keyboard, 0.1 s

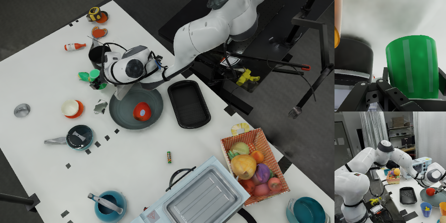R -330 997 690, -62 69 36, -50 1 -87, 67. Camera 1081, 0 89 46, 100 0 0

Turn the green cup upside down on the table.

> f6 s1 x40
